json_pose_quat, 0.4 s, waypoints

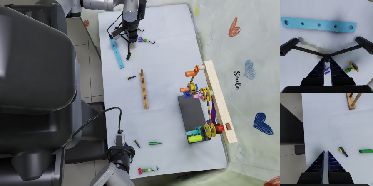R 169 -163 34, 5 49 -87, 99 -11 -1, 13. L 264 427 26, -11 -4 -99, -32 95 0, 18. Camera 254 -169 970, 3 27 -96, 99 -12 0
{"right": {"position": [0.169, -0.163, 0.034], "rotation": [0.172, -0.720, -0.646, -0.187], "gripper": 0.013}, "left": {"position": [0.264, 0.427, 0.026], "rotation": [0.059, 0.163, -0.985, 0.009], "gripper": 0.018}}

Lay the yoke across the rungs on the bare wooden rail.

{"right": {"position": [0.170, -0.163, 0.039], "rotation": [0.170, -0.716, -0.650, -0.189], "gripper": 0.014}, "left": {"position": [0.264, 0.369, 0.061], "rotation": [0.034, -0.025, -0.999, -0.031], "gripper": 0.003}}
